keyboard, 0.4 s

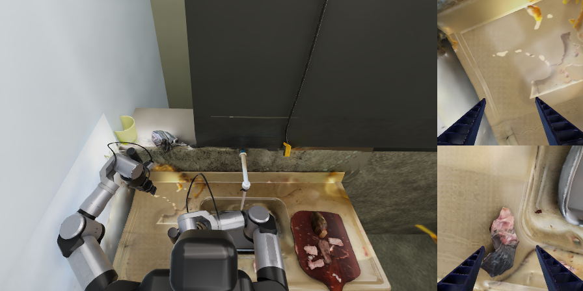R -96 1054 348, -4 98 17, 98 0 21, 75. L -341 954 591, 7 97 23, 95 1 -32, 76. Camera 1123, 1 72 69, 100 -2 0

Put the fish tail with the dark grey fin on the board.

R> a15 f15 s3 z2 L> x1
